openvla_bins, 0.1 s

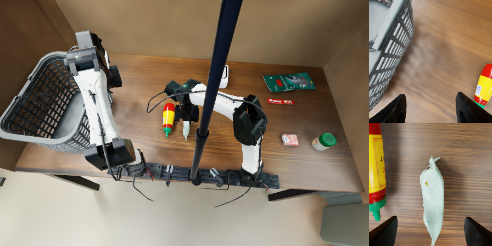R 10 -14 881, -1 40 91, 100 4 -1, 67. L -284 -146 697, -17 3 99, 94 -28 17, 46. Camera 881, 2 -47 -88

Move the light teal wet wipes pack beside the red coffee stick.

130 133 135 129 128 129 167 128 128 128 128 128 128 115
